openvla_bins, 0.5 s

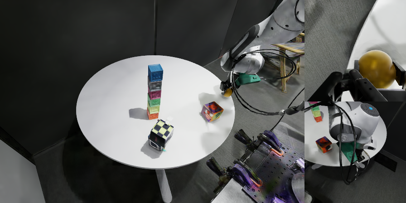R 479 -55 992, -2 70 71, -97 16 -18, 56. Camera 687, 1 -71 -71

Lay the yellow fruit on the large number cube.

94 126 70 128 128 128 44
